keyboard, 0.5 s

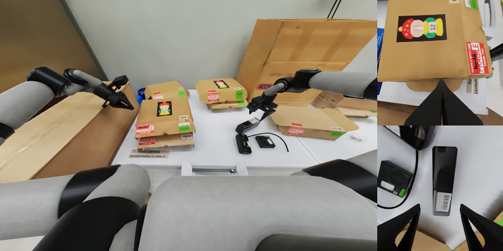R 373 385 446, -4 100 -3, -50 0 87, 65. L -266 293 398, 63 77 7, 10 1 -99, 0. Base. Camera 488, 0 72 70, 100 0 0

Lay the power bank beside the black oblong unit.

B 0 18 0.0
